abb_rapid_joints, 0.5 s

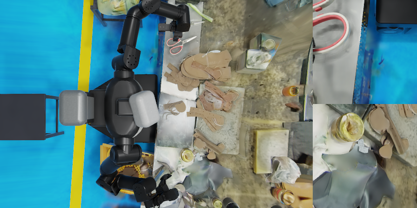R joints 27 -25 -46 -147 32 71 96, 270 -450 255, 53 19 -83, 38 -92 3, 92. L joints -59 78 -83 -84 -77 -65 -12, 288 478 43, -8 -7 -99, 1 100 -8, 8. Camera 158 -13 2000, 0 2 -100, 100 -1 0
T_ROB_R: MoveAbsJ [27.5,-25.4,-46.2,-146.7,31.7,70.7,96.2], vmax, fine, tool0;
T_ROB_R: g_MoveTo 92.4;
T_ROB_L: MoveAbsJ [-58.9,77.7,-82.5,-83.5,-76.5,-64.7,-12.1], vmax, fine, tool0;
T_ROB_L: g_MoveTo 8.3;

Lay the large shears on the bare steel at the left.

T_ROB_L: MoveAbsJ [-57.4,75.8,-83.5,-81.4,-78.3,-62.6,-10.5], vmax, fine, tool0;
T_ROB_L: g_MoveTo 0.0;
